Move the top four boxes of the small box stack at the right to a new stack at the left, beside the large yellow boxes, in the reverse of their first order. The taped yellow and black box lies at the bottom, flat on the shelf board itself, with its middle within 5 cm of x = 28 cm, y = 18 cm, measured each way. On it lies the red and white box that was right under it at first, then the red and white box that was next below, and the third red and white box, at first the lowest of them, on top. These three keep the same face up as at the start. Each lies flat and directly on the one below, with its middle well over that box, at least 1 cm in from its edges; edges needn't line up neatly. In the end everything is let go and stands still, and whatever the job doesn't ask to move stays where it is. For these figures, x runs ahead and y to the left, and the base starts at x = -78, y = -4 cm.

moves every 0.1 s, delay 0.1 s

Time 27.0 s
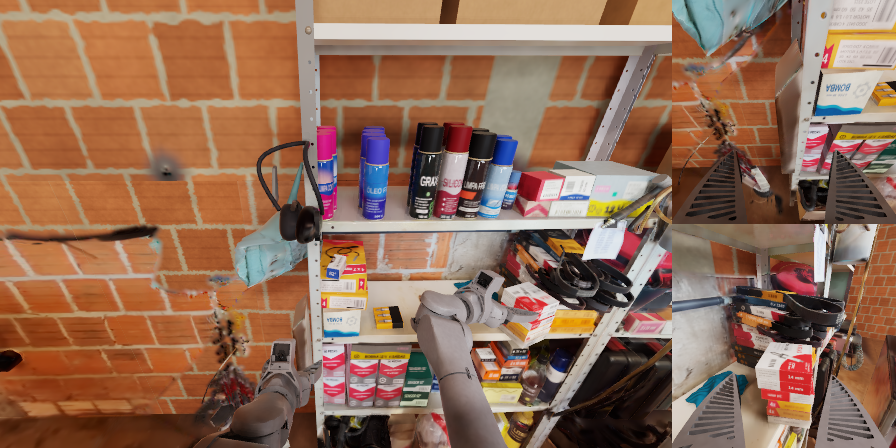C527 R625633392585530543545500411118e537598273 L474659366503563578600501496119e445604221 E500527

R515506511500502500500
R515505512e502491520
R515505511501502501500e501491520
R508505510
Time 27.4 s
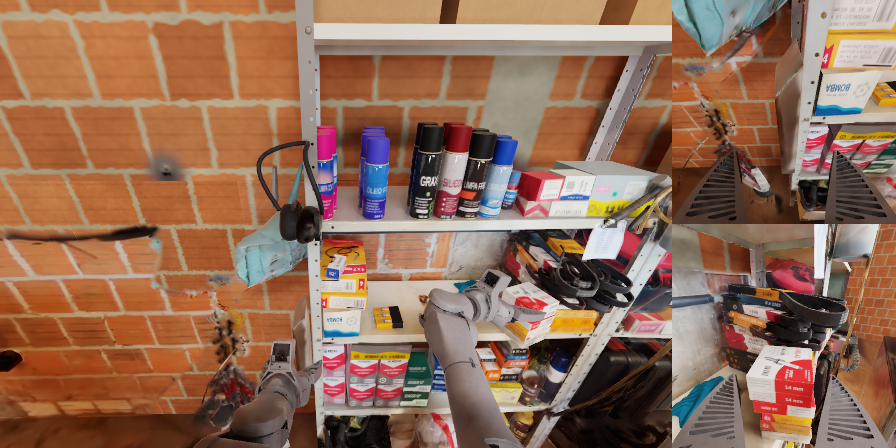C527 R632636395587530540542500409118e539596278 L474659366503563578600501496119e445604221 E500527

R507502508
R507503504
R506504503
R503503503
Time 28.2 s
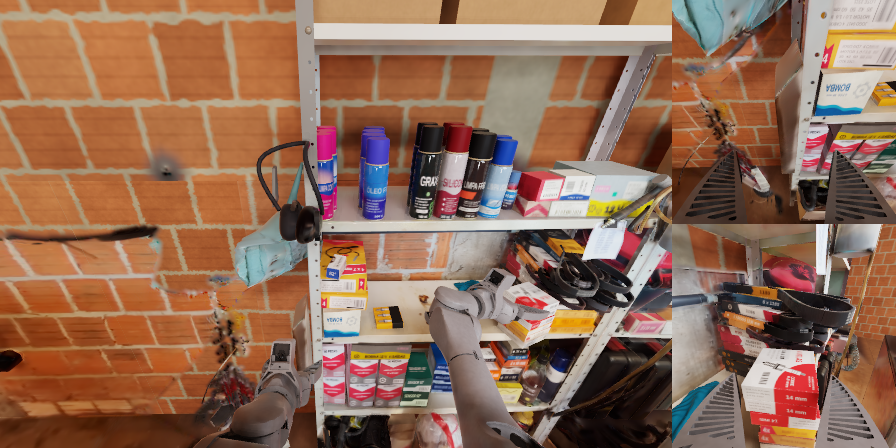C527 R636637396587530539541500409118e541595282 L474659366503563578600501496119e445604221 E500527

R498502502
R499501501
hold
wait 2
R500501500499500500464
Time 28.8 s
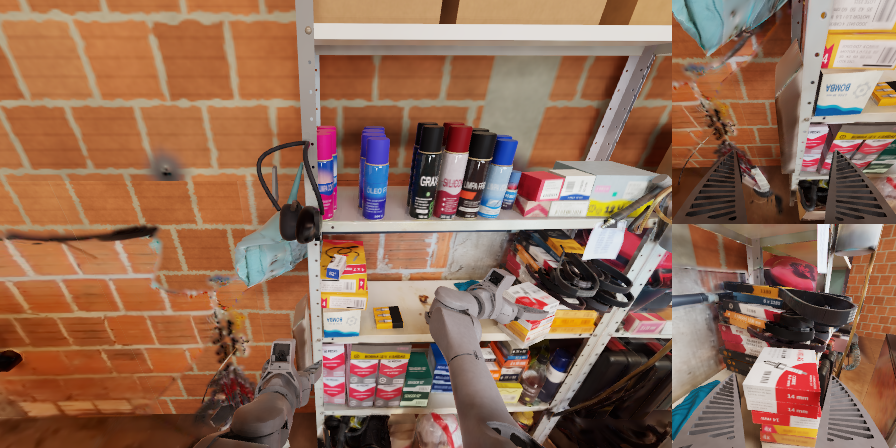C527 R636637397587530540542501409118e541595282 L474659366503563578600501496119e445604221 E500527

R500501500499500500464
R500501500500500500479
R500500500500500500482
R500500500500500500482
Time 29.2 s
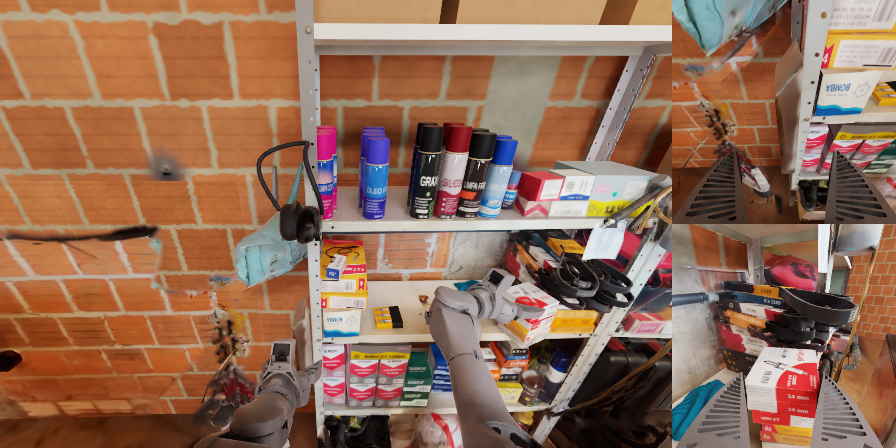C527 R636637397586530540542501409100e540595282 L474659366503563578600501496119e445604221 E500527

R500500500500500500483
R498496499
R495493499
R493491498
R493490498
R496493499
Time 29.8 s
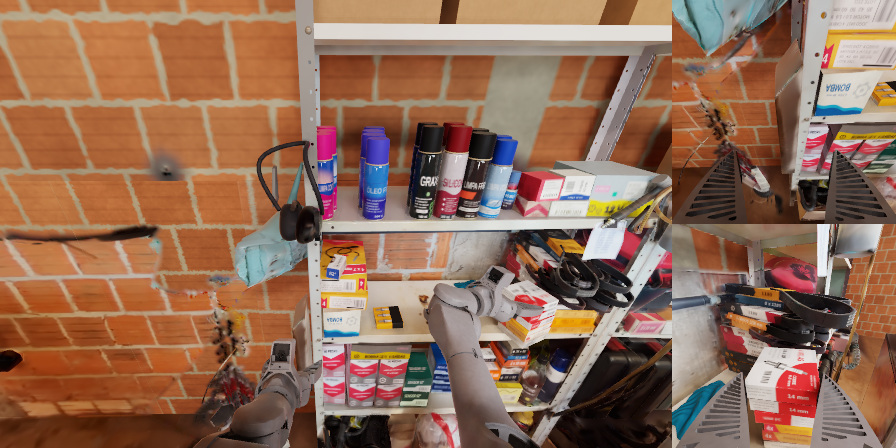C527 R634634397586531540542501409100e539595281 L474659366503563578600501496119e445604221 E500527

R498496499
R499498499
R499498499
R499498500
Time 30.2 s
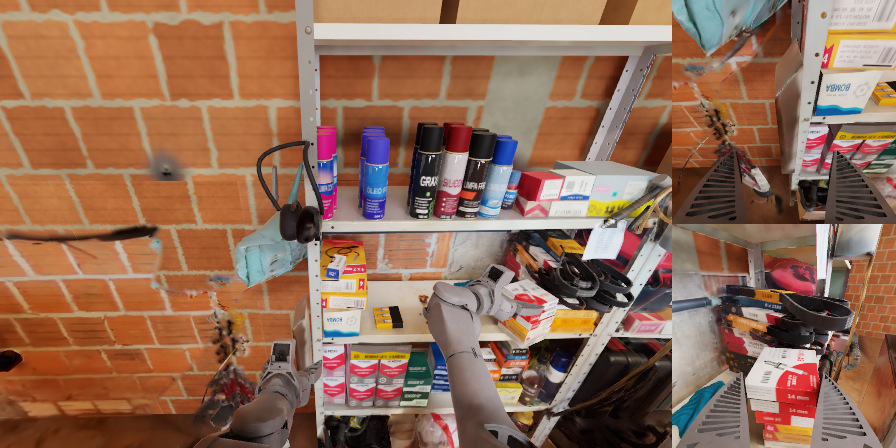C527 R634634396586531540542501409100e539595280 L474659366503563578600501496119e445604221 E500527

R499498500
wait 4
R493499501500498500490
R486499502500496500490
R472500505500491500490
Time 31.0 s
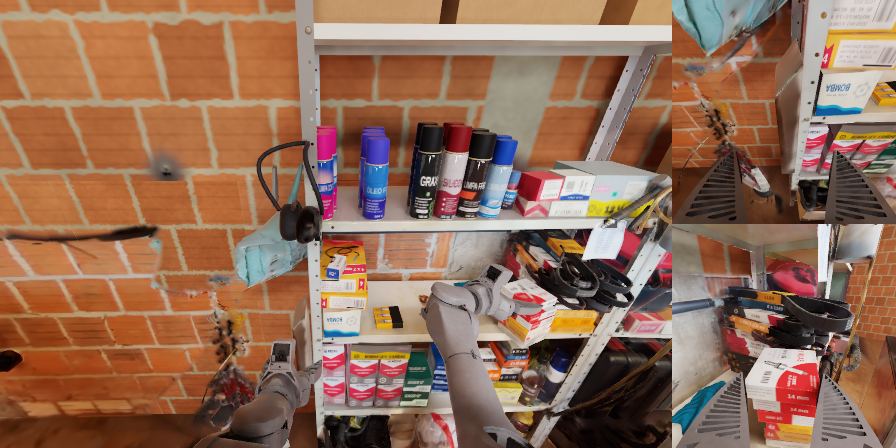C527 R631633397585530542544501410100e538596277 L474659366503563578600501496119e445604221 E500527

R461500507499488500490
R453503505499485500490
R448504505499484500490
R453509502499484500490
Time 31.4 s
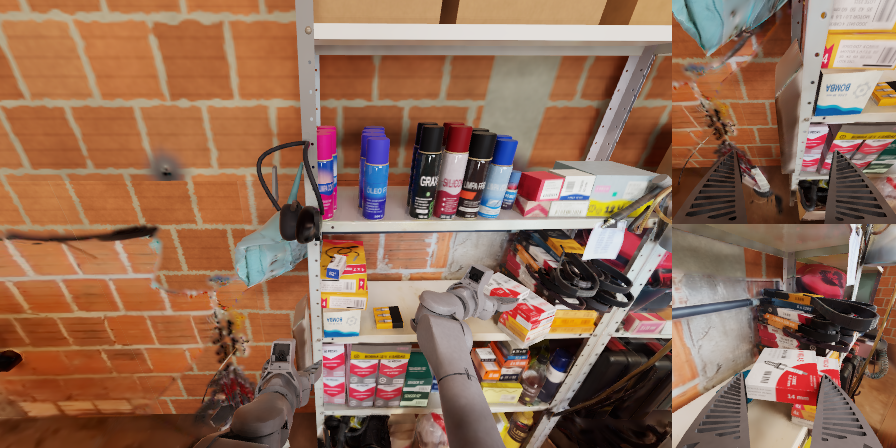C527 R612632401575530559562500421100e536599267 L474659366503563578600501496119e445604221 E500527

R459511501500483500490
R464513499500483500490e518514465
R464516499500483500490e524514467
R467515499500482499490
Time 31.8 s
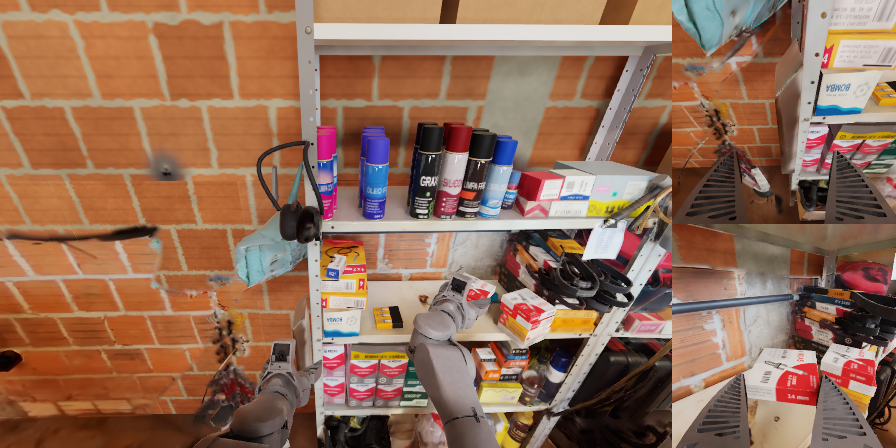C527 R592637403556530578581501442100e540604252 L474659366503563578600501496119e445604221 E500527

R466515500500482500490
R465514500500483500490
R464514500501483500490
R464514500501482500490
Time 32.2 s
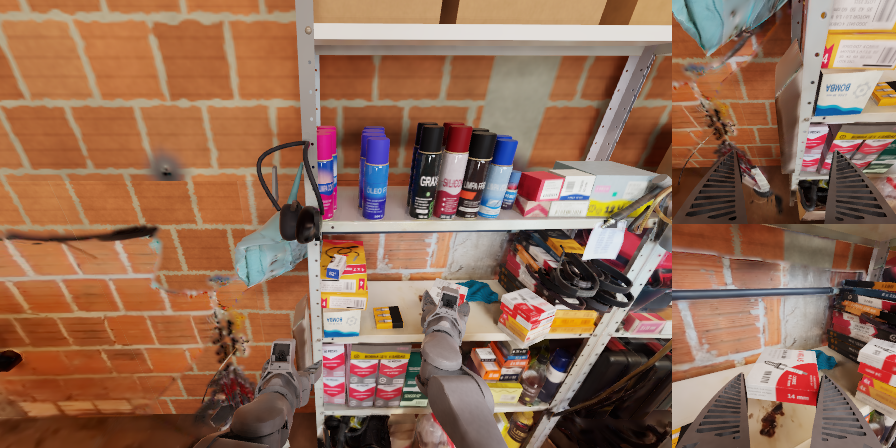C527 R579642403537529588592501461100e547606244 L474659366503563578600501496119e445604221 E500527

R464514500501482500490
R464513500501482500490
R464514500501482500490
R464514500501482500490
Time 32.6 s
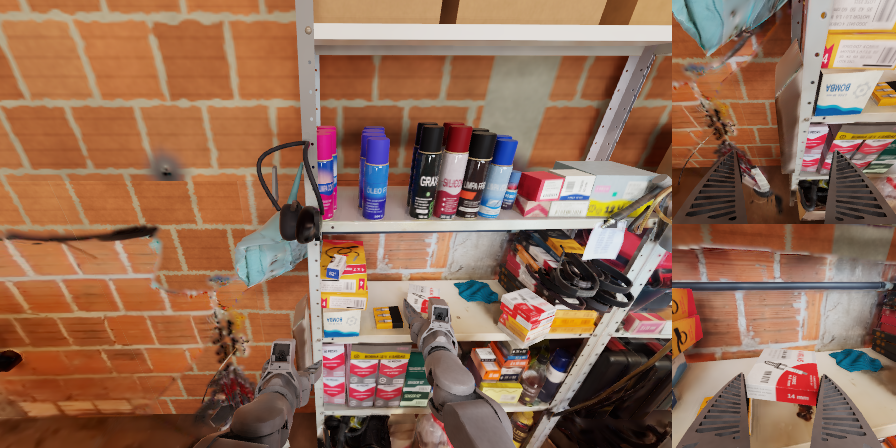C527 R561649404509528595599501490099e555608239 L474659366503563578600501496119e445604221 E500527

R464513501501483500490
R466513501501483500490
R466511503501483500490
R475511503501490500490
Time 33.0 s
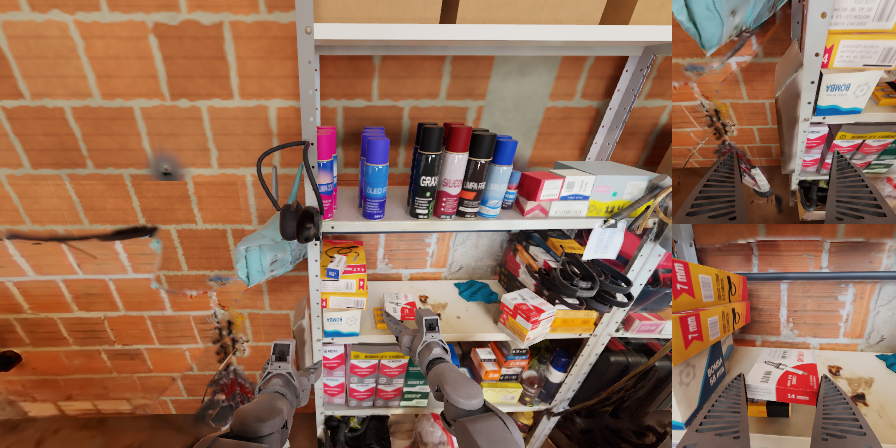C527 R547656404487528595599500513099e560608240 L474659366503563578600501496119e445604221 E500527

R482511503
R489508503
R496505503
R500504503
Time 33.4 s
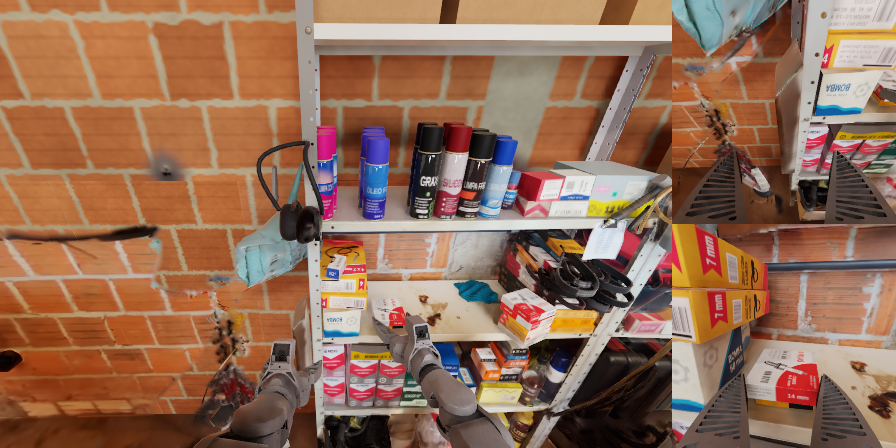C527 R543661404486528595599500515099e560608243 L474659366503563578600501496119e445604221 E500527

R501504503
R501502502
hold
hold
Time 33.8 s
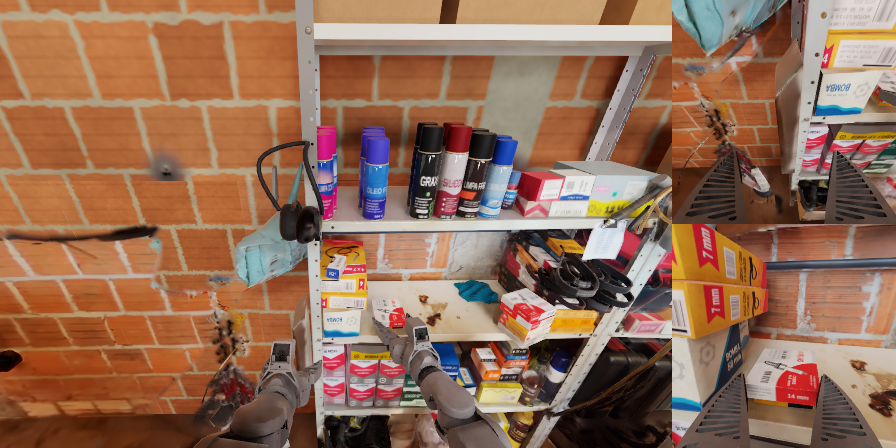C527 R543662404486527595599500514099e560608243 L474659366503563578600501496119e445604221 E500527

hold
R499500500500500500514
R499499500500500500512
R500498494500500500509
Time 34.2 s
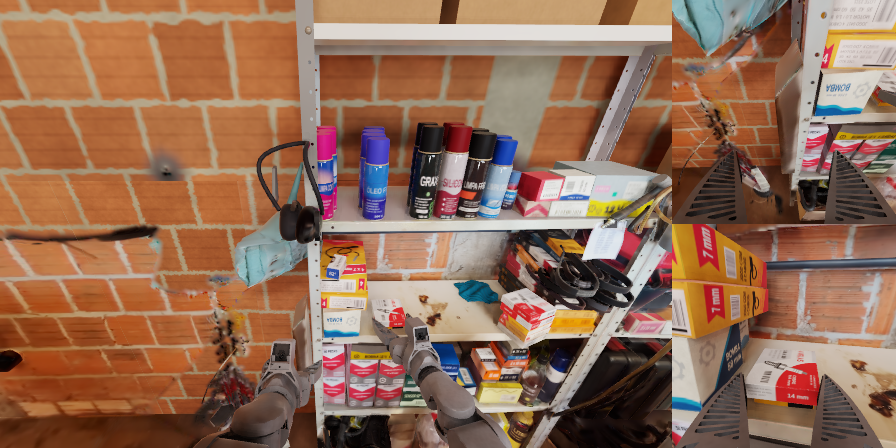C527 R543661404486527595599500515109e560608241 L474659366503563578600501496119e445604221 E500527

R500497487
R507496474
R512493465
R526493471498510500510
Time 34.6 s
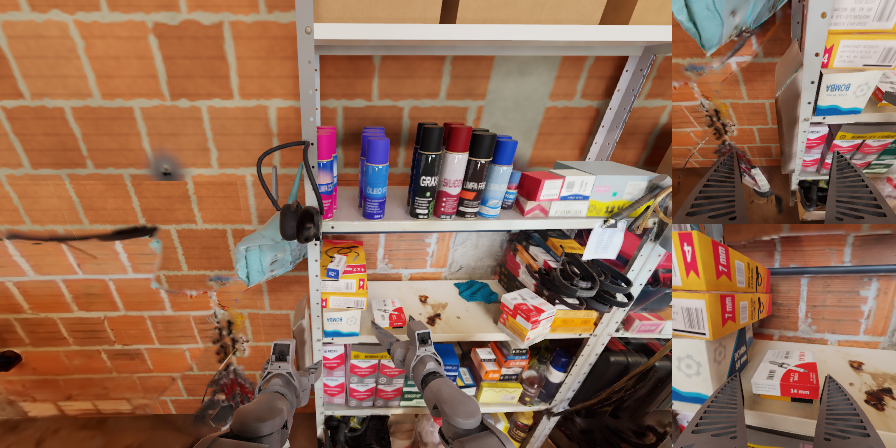C527 R544658396486526595599500515109e560608235 L474659366503563578600501496119e445604221 E500527

R537493480498518501510
R539491490498519501505
R541491497498518501500
R541490500499518501500
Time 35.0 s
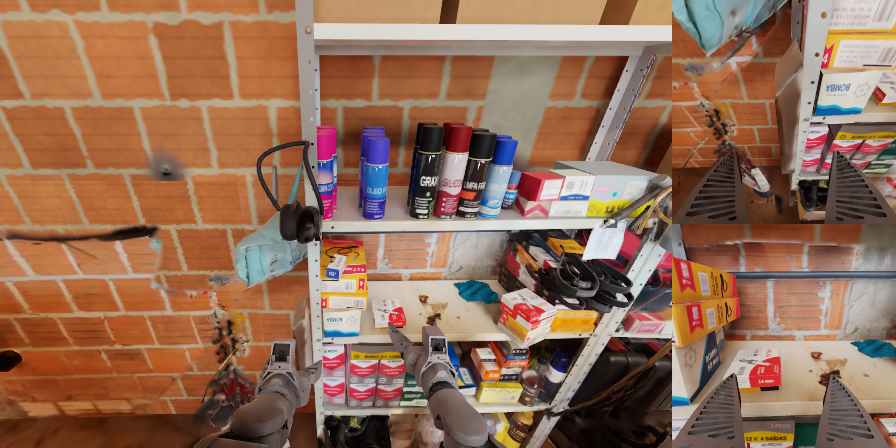C527 R562654391513529595599501486118e554606229 L474659366503563578600501496119e445604221 E500527

R541490500499518501500
R541489501499518501500
R542487502499518501500
R541487503499518501500
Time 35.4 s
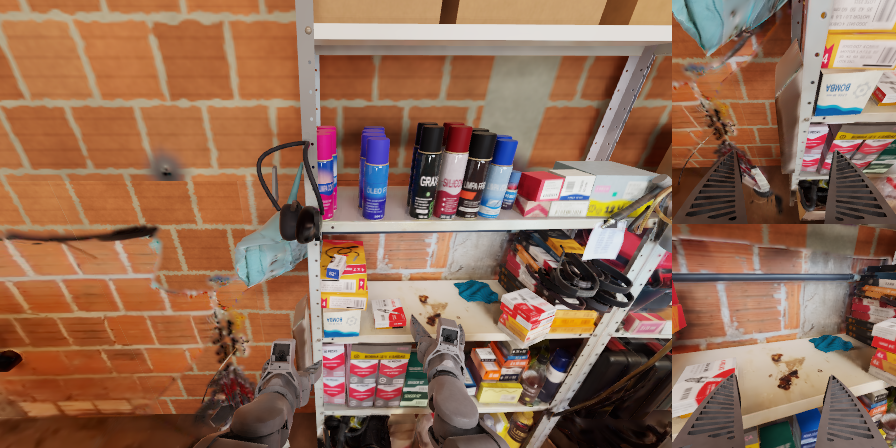C527 R577651391534531589593502464118e548606232 L474659366503563578600501496119e445604221 E500527

R541487503499517501500
R541488503499517501500
R541488502499518500500
R540488502499518500500
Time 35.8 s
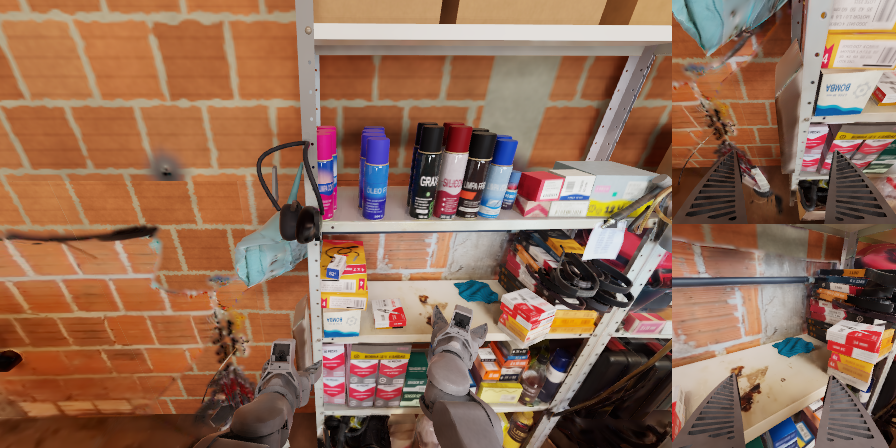C527 R596646391558533575579501439118e541605243 L474659366503563578600501496119e445604221 E500527

R540488503499517501500
R540487503499517501500
R540487503499518501500
R538487504499517501500
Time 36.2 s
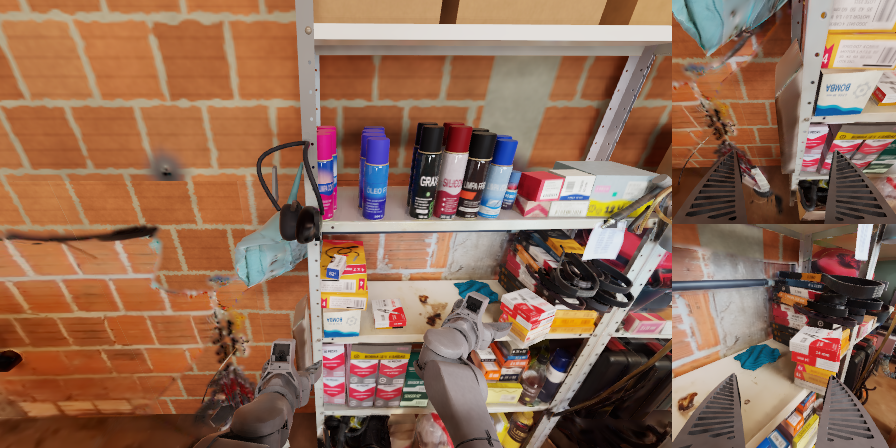C527 R611642390573535560563501423118e537603255 L474659366503563578600501496119e445604221 E500527

R536486504500516501500
R528489503500512500500
R519490504501509500500
R511494502501505500500
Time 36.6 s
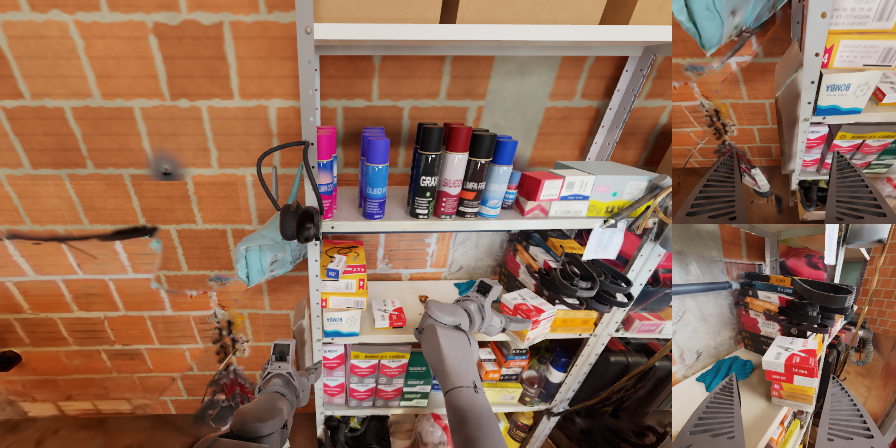C527 R622639391582536545549500413118e536600268 L474659366503563578600501496119e445604221 E500527

R504495501
R503498499
R503498499
R503498499
R503498498
R502499499
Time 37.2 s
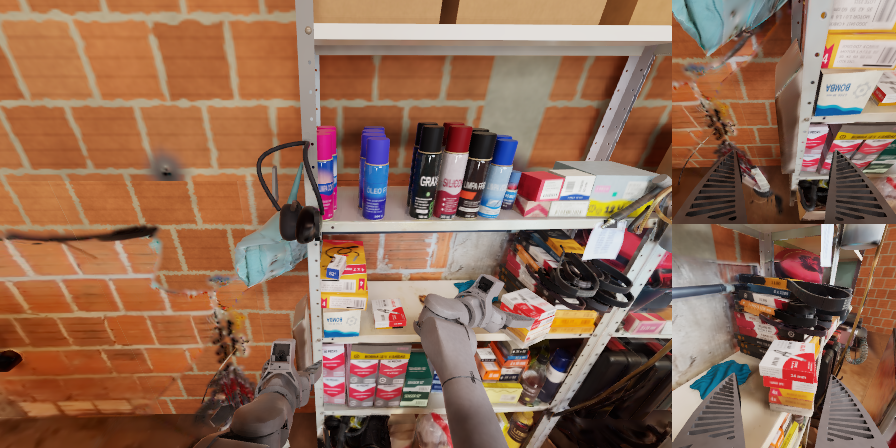C527 R623638391582535545548501412118e536599270 L474659366503563578600501496119e445604221 E500527

hold
hold
hold
R505502502500502500500
R509503505500503500500
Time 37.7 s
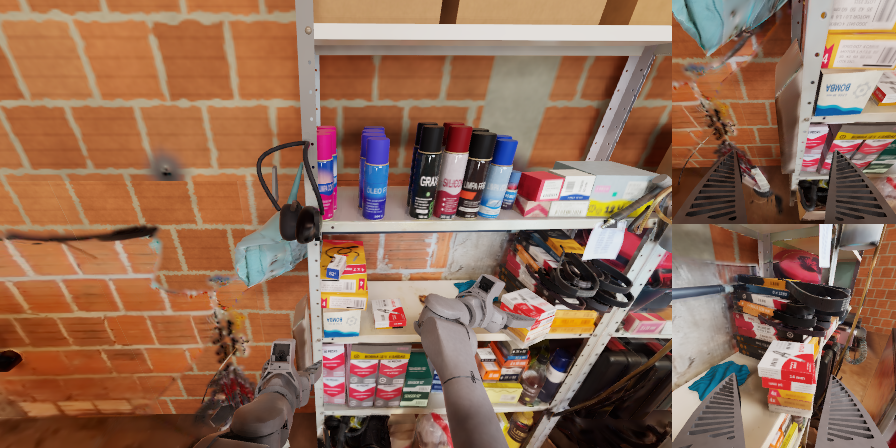C527 R624639392583535543546500411118e537598273 L474659366503563578600501496119e445604221 E500527

R512504509500504500500
R515505510500505500500
R515505511500505500500
R515505512500505501500e502484529
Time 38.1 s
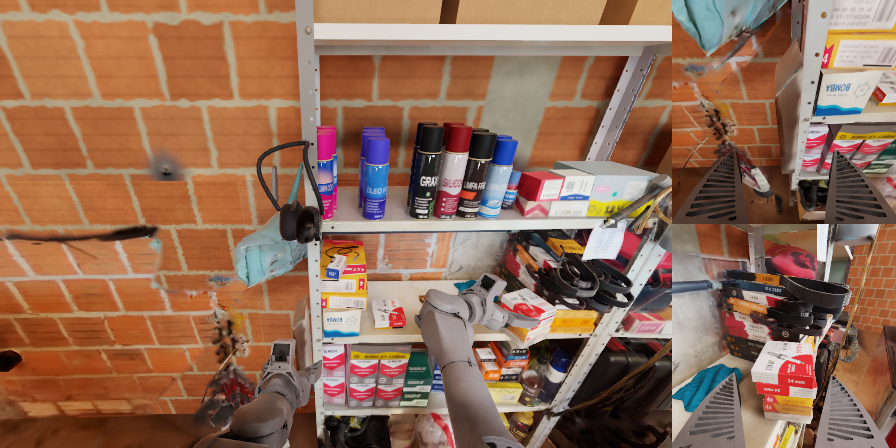C527 R630642394586535537540500408118e538595280 L474659366503563578600501496119e445604221 E500527

R513503509501503501500e501487522
R505501510
R506502505
R507502503
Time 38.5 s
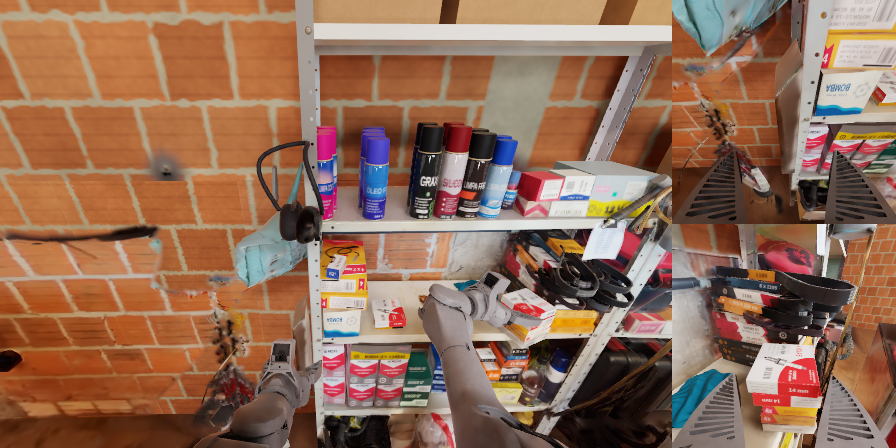C527 R634643396587536535537500407118e539592286 L474659366503563578600501496119e445604221 E500527

R504502502
R501502501
hold
hold
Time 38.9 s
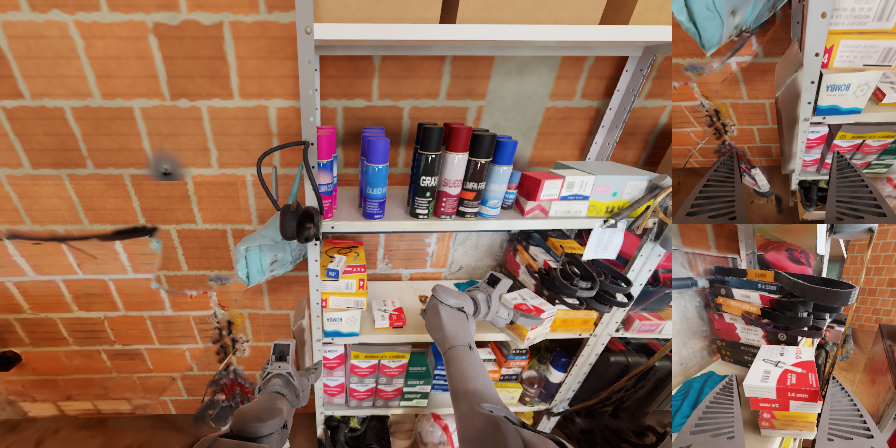C527 R635643396587536535537500407118e540592286 L474659366503563578600501496119e445604221 E500527

hold
hold
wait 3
R500500500500501500464
R500500500500501500464
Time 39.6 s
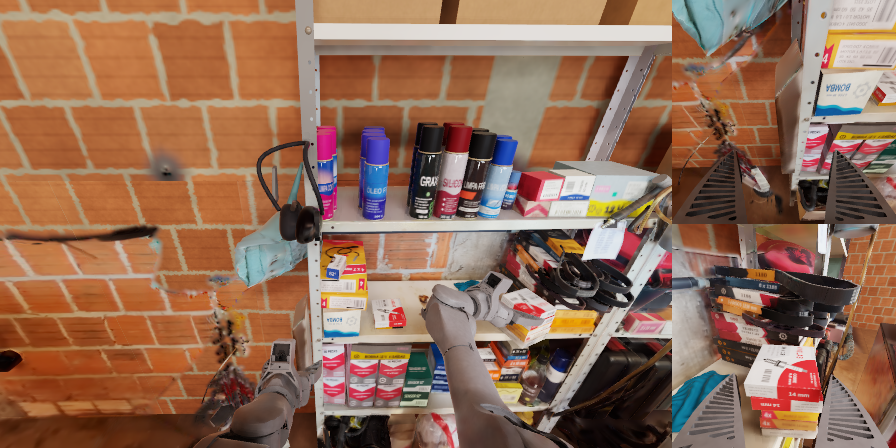C527 R635644396587536535537501407102e540592286 L474659366503563578600501496119e445604221 E500527

R500499500500500500480
R500499500500500500483
R500501500499500500484
R499501500499500500484
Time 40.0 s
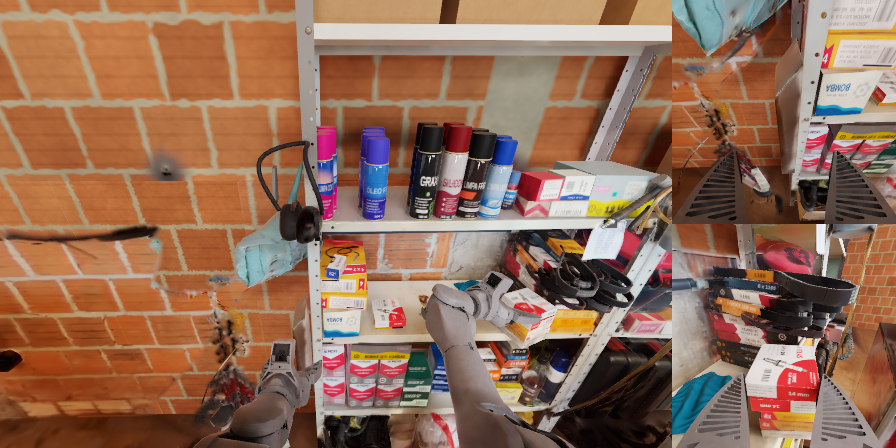C527 R635643396587536535537501407099e540592287 L474659366503563578600501496119e445604221 E500527

R498496500
R496492499
R494489499
R493490499
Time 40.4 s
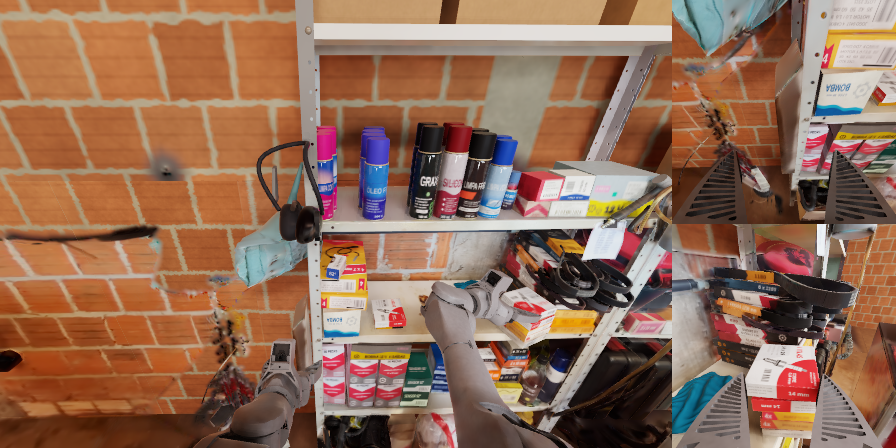C527 R634641396587536535537501407099e539592286 L474659366503563578600501496119e445604221 E500527

R495494499
R498498499
hold
hold
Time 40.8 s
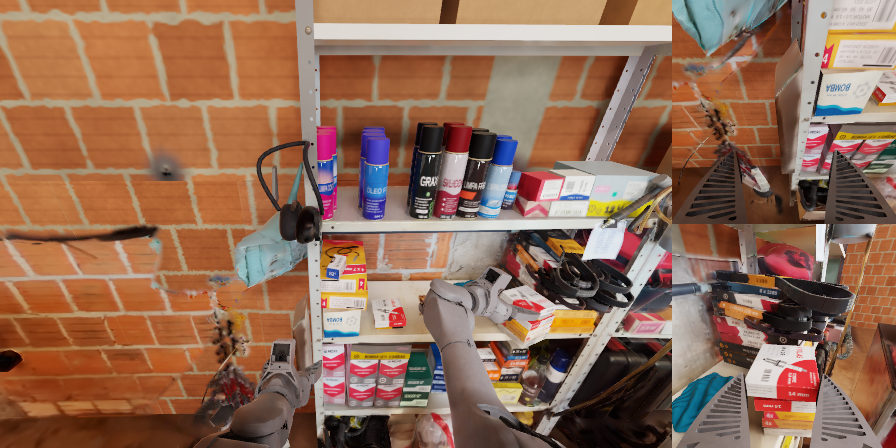C527 R633640396587536535537501407099e538592284 L474659366503563578600501496119e445604221 E500527

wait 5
R492499501500498500490
R485499503500495500490
R471500505500490500490
R460500506500487500490
R451503505500485500490
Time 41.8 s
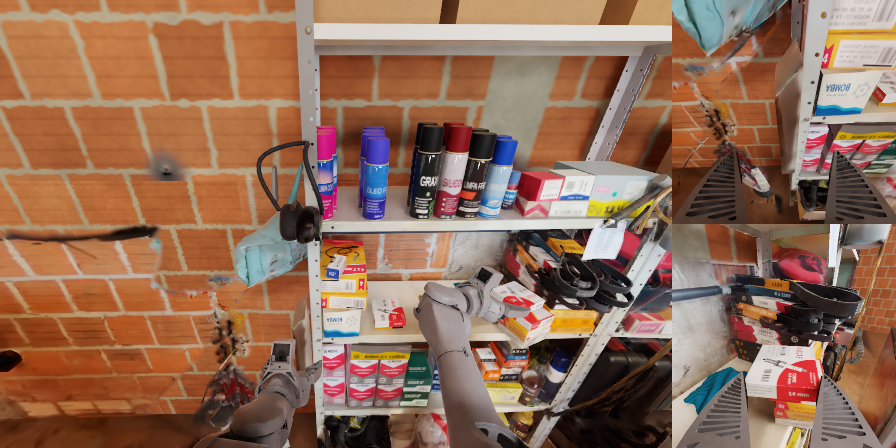C527 R622638399582535546548501413099e535595277 L474659366503563578600501496119e445604221 E500527

R448504504499484500490
R454507502499484500490
R461507501500484500490
R465508499500483500490e517517463
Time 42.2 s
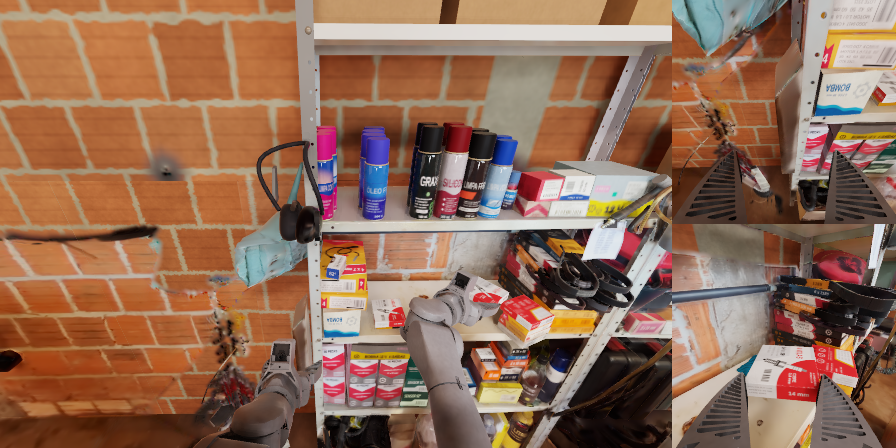C527 R602638402569535564568501426099e534599263 L474659366503563578600501496119e445604221 E500527

R466508499500482500490e524517464
R470509498500482499490
R467510498500482499490
R465510499500482500490
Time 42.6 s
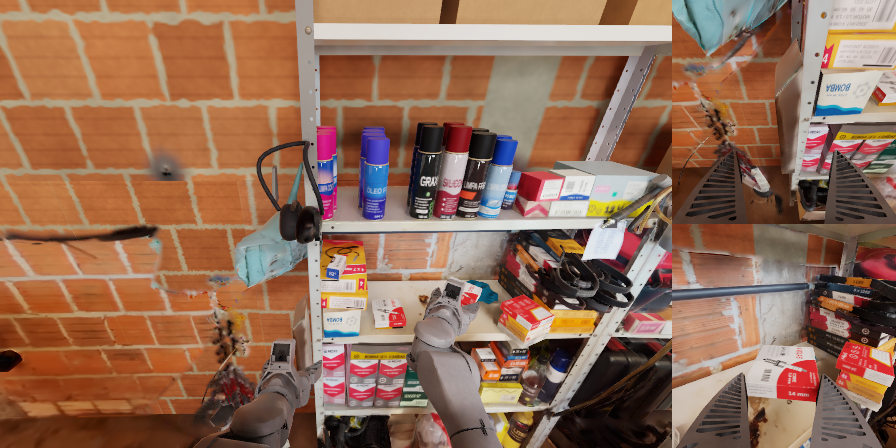C527 R587641402550534580585501447098e541605250 L474659366503563578600501496119e445604221 E500527

R465509499500482500490
R465509499500482500490e526506480
R464509499500482500490
R465507500500482499490
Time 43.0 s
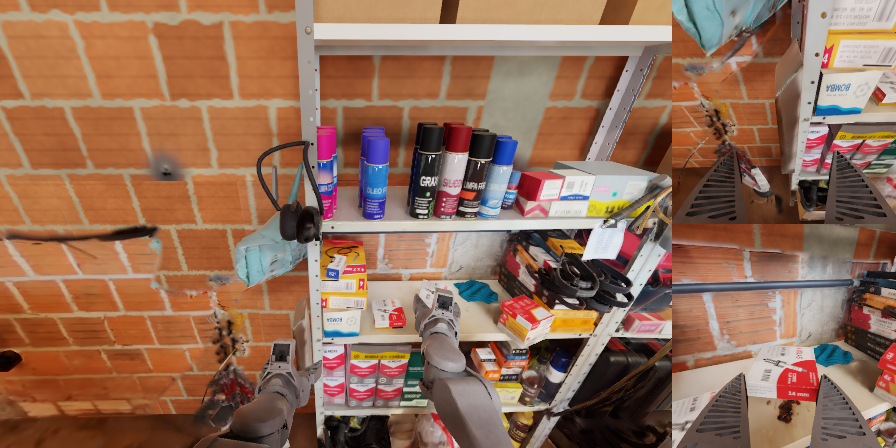C527 R572644403527534590596501470098e549607242 L474659366503563578600501496119e445604221 E500527

R465507500501482500490
R465506500501482500490
R464506500501482500490
R464506501501482500490
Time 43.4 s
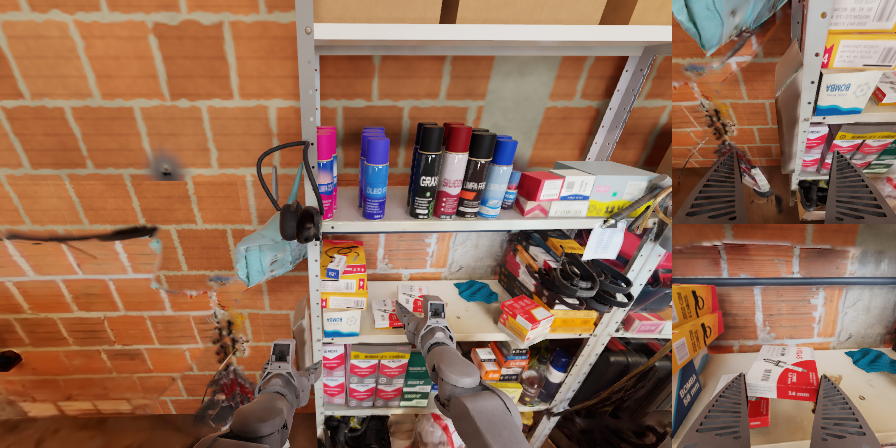C527 R554648403500534594600501500098e559608239 L474659366503563578600501496119e445604221 E500527

R466506501501482500490
R473508502501489500490
R480510503501496500490
R488509503
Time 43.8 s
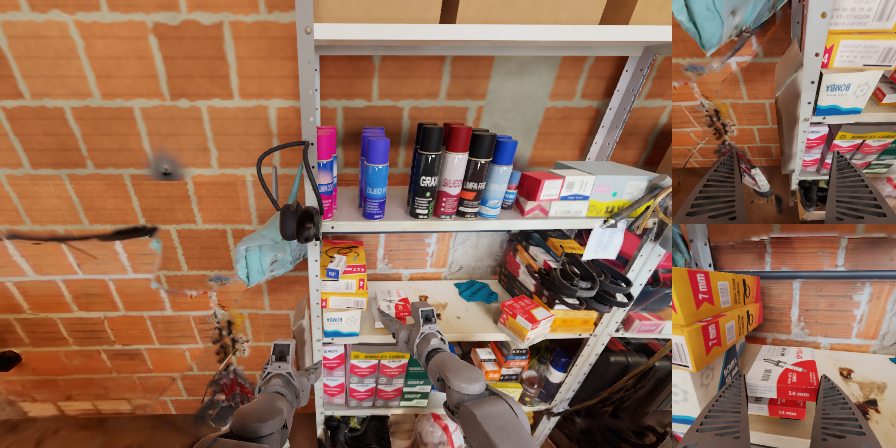C527 R544653403488534593599500513098e563608240 L474659366503563578600501496119e445604221 E500527

R496505504
R500504503
R500504503
R500501502
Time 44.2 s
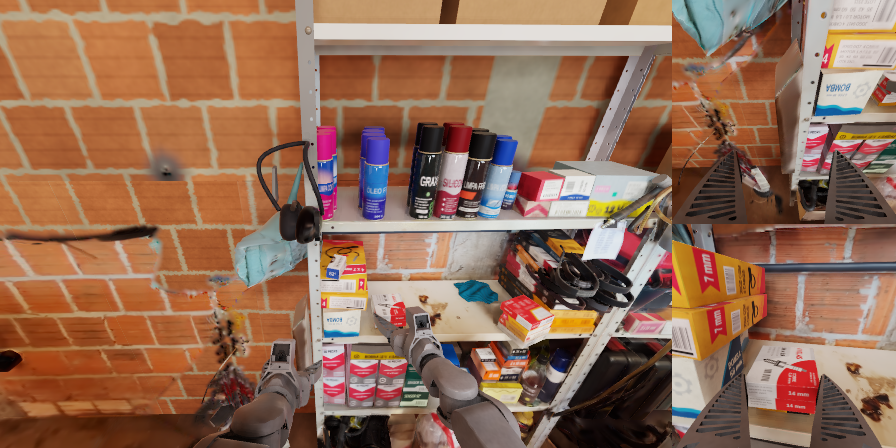C527 R544656403488533594599500513098e562608241 L474659366503563578600501496119e445604221 E500527

hold
hold
hold
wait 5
R500499501500500500514
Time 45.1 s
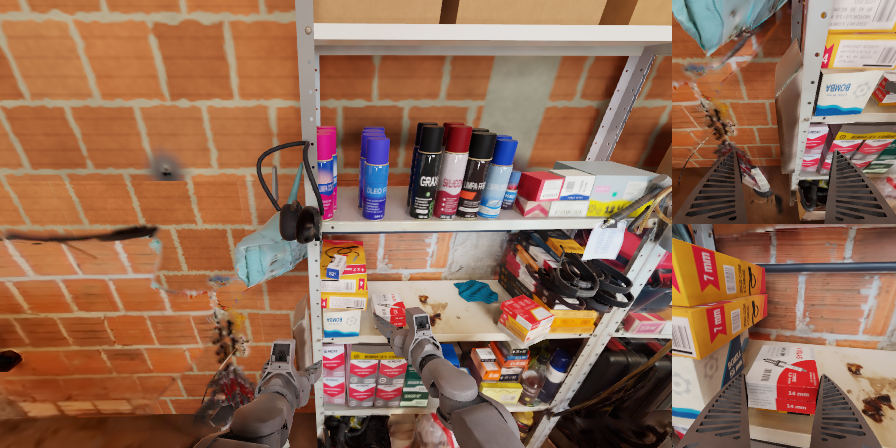C527 R544656404487533594599500513098e562608241 L474659366503563578600501496119e445604221 E500527

R500499500500500500513
R500498493500500500510
R500497486
R507498473500501500510
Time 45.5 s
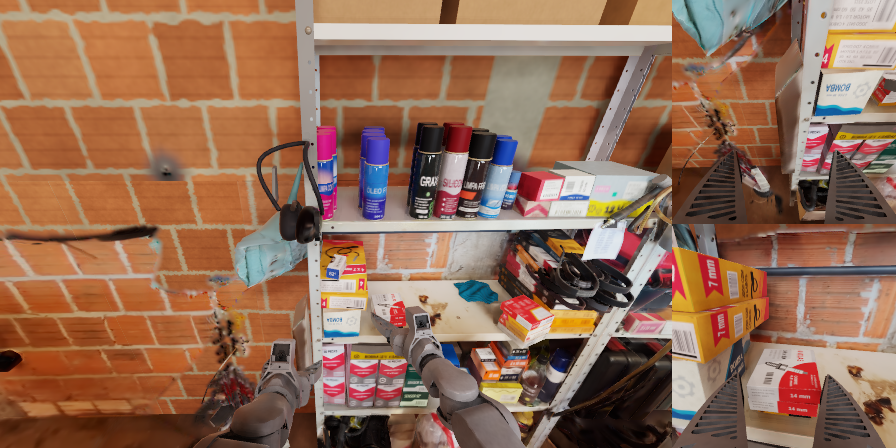C527 R543654400487532594599501514112e562608236 L474659366503563578600501496119e445604221 E500527

R514496464499501500510
R526496470498510500506
R535499480497519500500
R538499490498520501500
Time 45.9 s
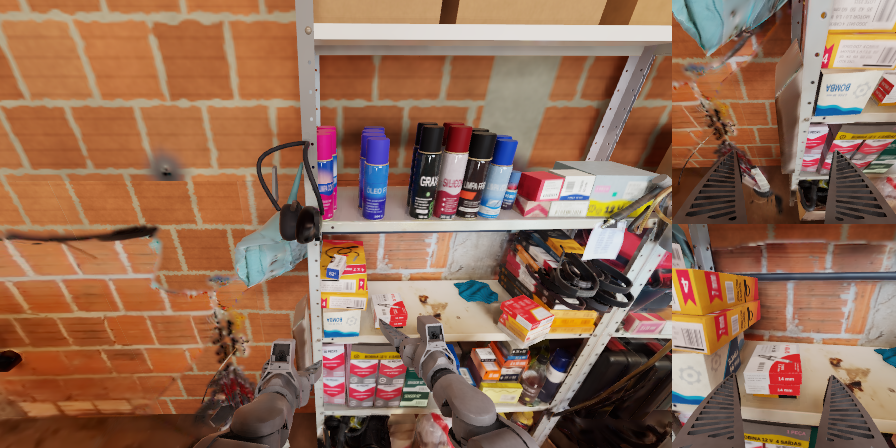C527 R552651391500533594600501500119e561607229 L474659366503563578600501496119e445604221 E500527

R539499496498518501500
R541498499498518500500
R540496500498518500500
R540495501499518500500
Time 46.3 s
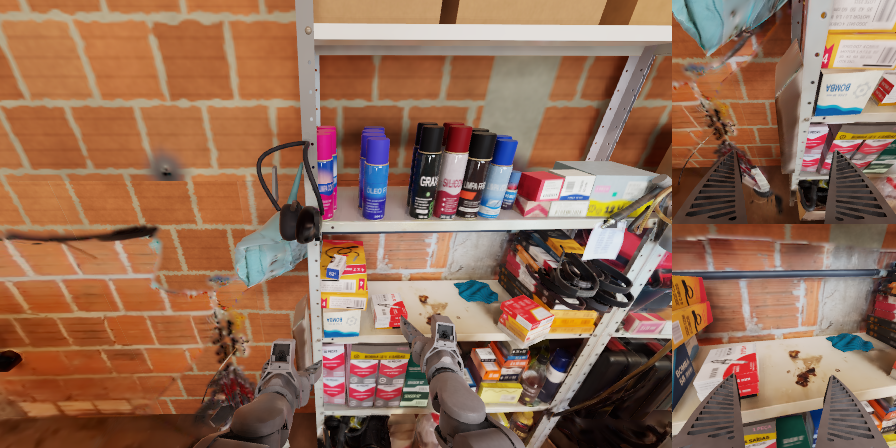C527 R569650390523535591597502474119e552606229 L474659366503563578600501496119e445604221 E500527

R540495502499518500500
R540496501498518501500
R540495501498518501500
R540495501499518500500
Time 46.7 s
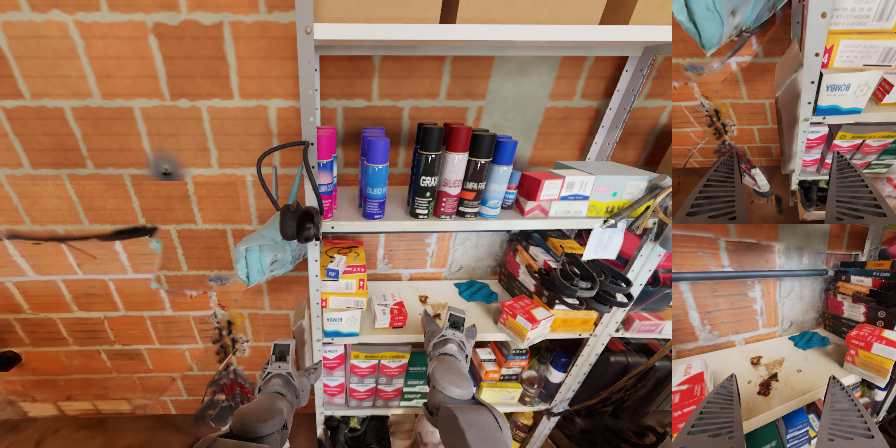C527 R585648390546537581587502450119e544605237 L474659366503563578600501496119e445604221 E500527

R539495502499518500500
R539493502499518501500
R539491503499518501500
R539492503499518500500
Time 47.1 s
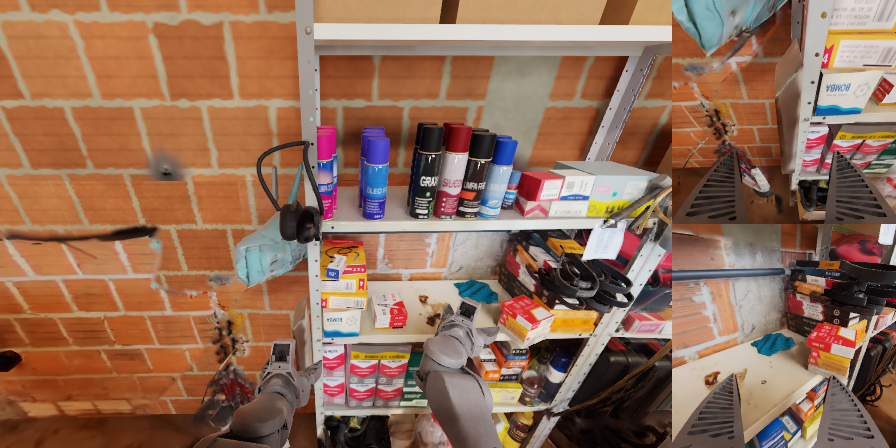C527 R602647390565539566571502429119e538603250 L474659366503563578600501496119e445604221 E500527

R538492503499518500500
R537491503500518500500
R536490504500517500500
R528491504500513500500
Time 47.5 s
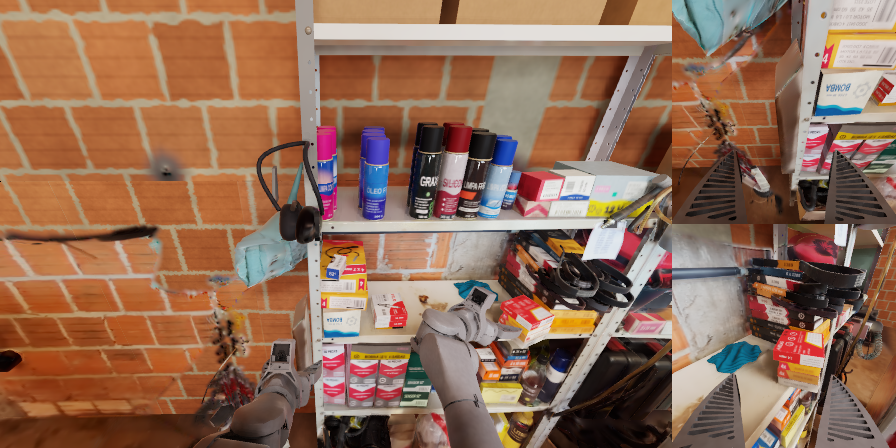C527 R619645390580541545549501413119e536599267 L474659366503563578600501496119e445604221 E500527

R519492504500509500500
R510495501500505500500
R503496501
R502498499
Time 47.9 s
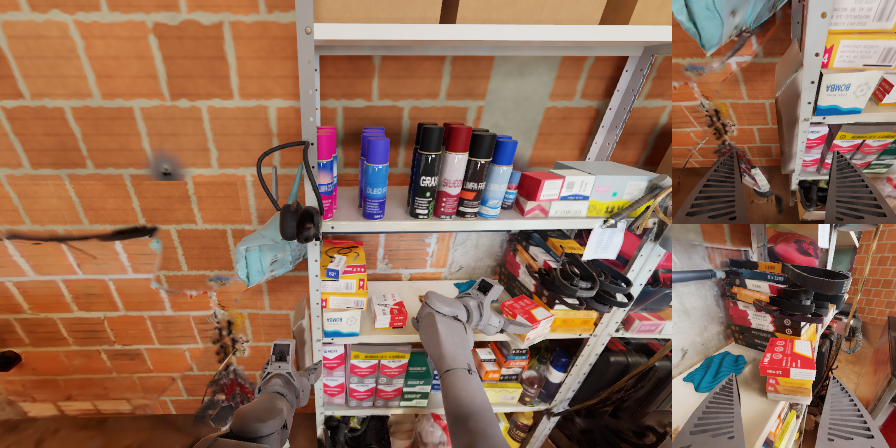C527 R623644391582541540544501410119e536597274 L474659366503563578600501496119e445604221 E500527

R502499498
R502499497
R502499497
R501499498
hold
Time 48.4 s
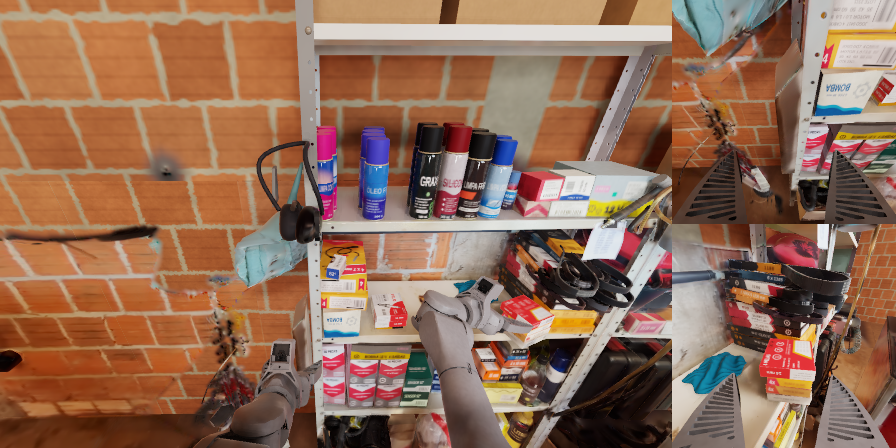C527 R623644391582541540543501410119e536597274 L474659366503563578600501496119e445604221 E500527

hold
R505502501
R509504504500502500500
R513506508500503500500
R515505511501503500500
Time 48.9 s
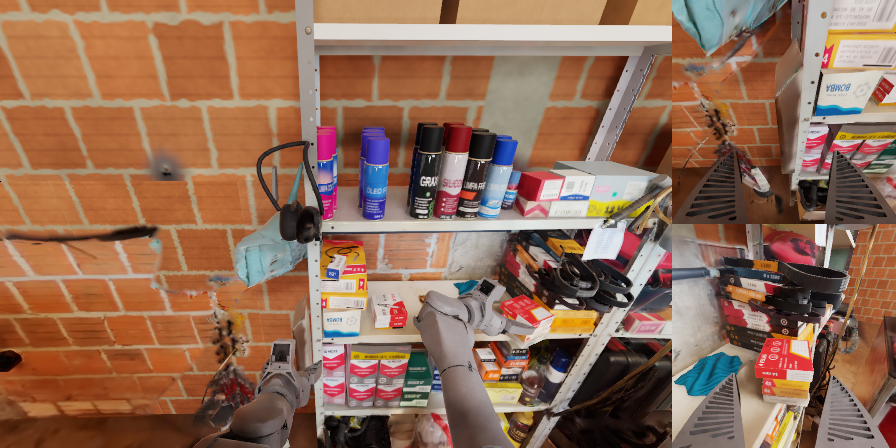C527 R626646391583541537541500409119e537596277 L474659366503563578600501496119e445604221 E500527

R516506510501503500500
R516506510501503500500e504488523
R513504509e501490518
R504502510
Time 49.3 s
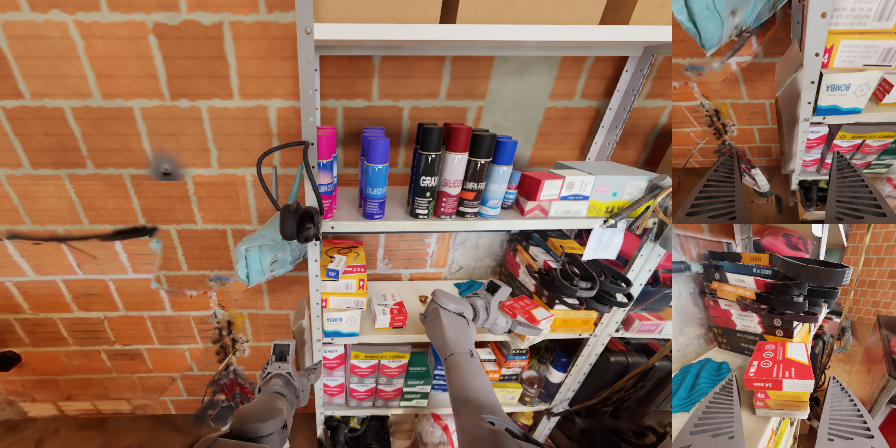C527 R633649394585540534537500407119e540593284 L474659366503563578600501496119e445604221 E500527

R505502505
R508501503
R505501503
R501500503
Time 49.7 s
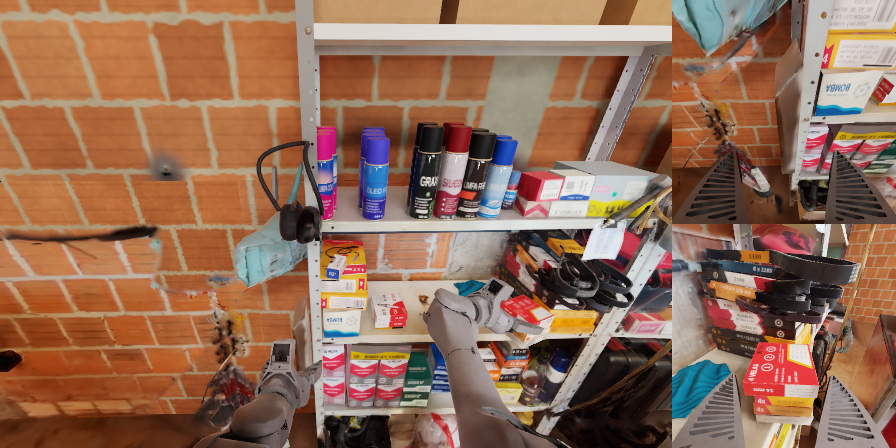C527 R636649394585540534537500407119e541592286 L474659366503563578600501496119e445604221 E500527

R499500502
R499500502
R499501502
R499501502
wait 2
